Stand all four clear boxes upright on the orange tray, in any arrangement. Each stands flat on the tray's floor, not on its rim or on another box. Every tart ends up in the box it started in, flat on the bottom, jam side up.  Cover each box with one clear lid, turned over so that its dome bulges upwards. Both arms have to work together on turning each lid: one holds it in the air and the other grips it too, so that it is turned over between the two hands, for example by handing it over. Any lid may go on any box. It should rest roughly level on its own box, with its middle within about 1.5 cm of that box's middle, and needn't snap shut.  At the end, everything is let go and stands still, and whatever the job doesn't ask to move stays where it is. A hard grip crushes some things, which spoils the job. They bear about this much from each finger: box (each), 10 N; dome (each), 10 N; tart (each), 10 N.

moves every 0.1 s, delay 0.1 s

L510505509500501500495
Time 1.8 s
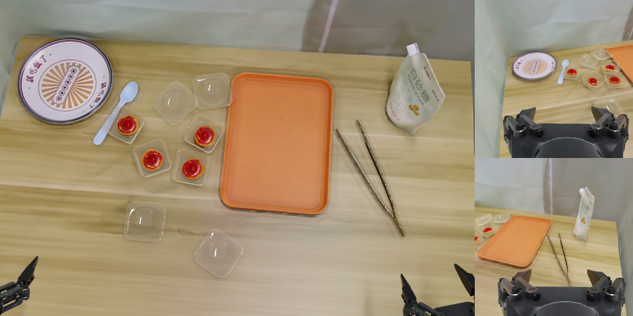C573 R580755282482559578598502521090e587686133 L413755287524560576596497472090e407710145

L520511517501502500495
L535517528501504500495
L543523535501504499495e476525534
L548523539502505499500e476527541
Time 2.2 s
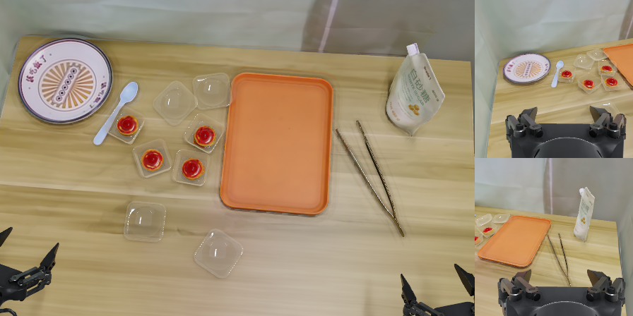C573 R580755282482559578598502521090e587686133 L425761298526559577595498469084e404718154

L549526538501505499500
L548526539501505499500
L548525539501505499500e496532549
L547526539501505500500e498528550
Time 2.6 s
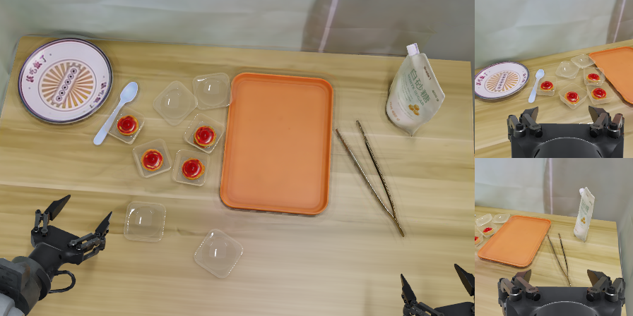C573 R580755282482559578598502521090e587686133 L445771313532557576593498463082e401730172

L548527539501505500500
L547527539501504500500
L547526539501504500500
L545526538501505500500e515519548
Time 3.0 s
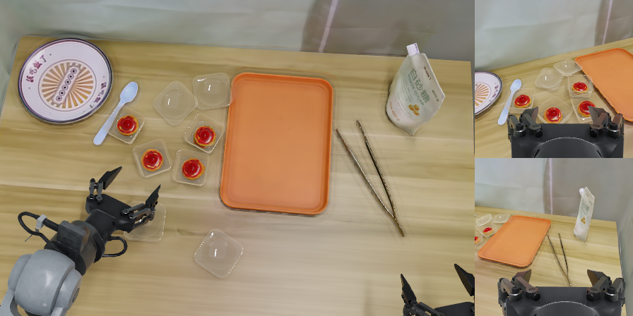C573 R580755282482559578598502521090e587686133 L465781329536555575590499457082e405741191

L543526537501505500500e515515547
L532521529500503500500
L524516521500502500500
L510509511
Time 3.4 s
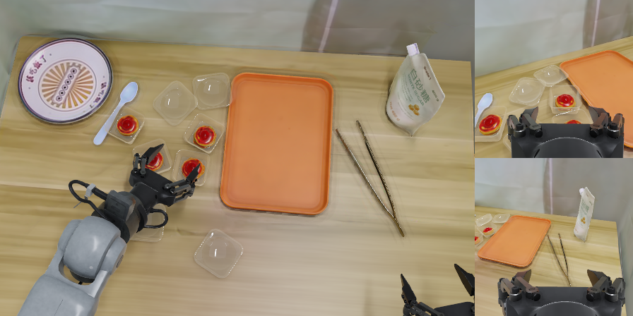C573 R580755282482559578598502521090e587686133 L479788341541554574588499452082e411746204

L503504503
hold
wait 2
L505508512499500501500
L511516522498500502500
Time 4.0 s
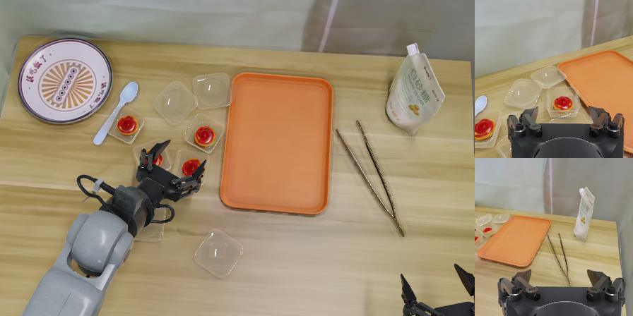C573 R580755282482559578598502521090e587686133 L481790343541555573588499452082e414747210

L516521529
L516525531498500501500
L512522524498500501495e505499532
L508516517499500500495e498497524
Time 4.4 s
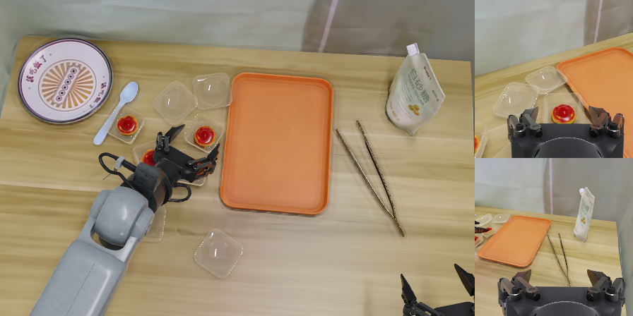C573 R580755282482559578598502521090e587686133 L487798354540556572588499452081e419748220

L503509507499500501495
L500504502499500501495
L501500500500500500495
L500500500500500499495
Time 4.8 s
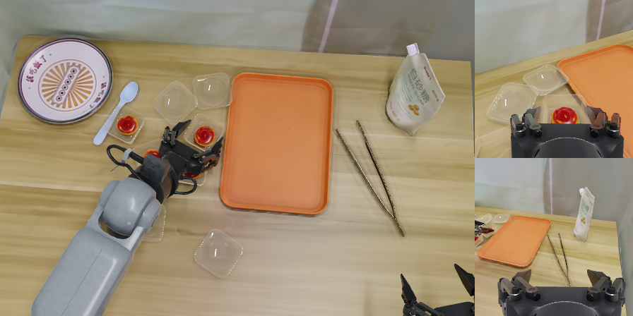C573 R580755282482559578598502521090e587686133 L488800356539557572588500452074e419748224

L500501499500500499495
L500501499500500500495
L500501499500500500495
L500501500500500500495
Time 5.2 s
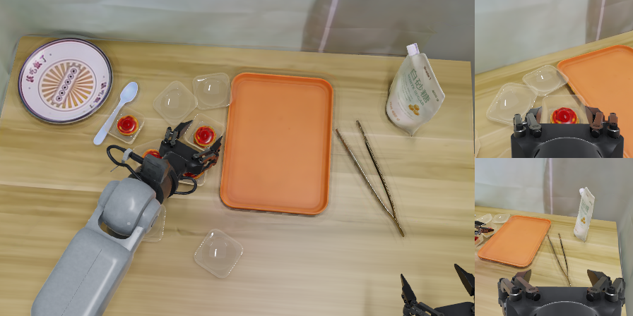C573 R580755282482559578598502521090e587686133 L488800356540557572588500452068e419748224

L500495500
L500490500
L500485501
L500484501500500500508e489496505
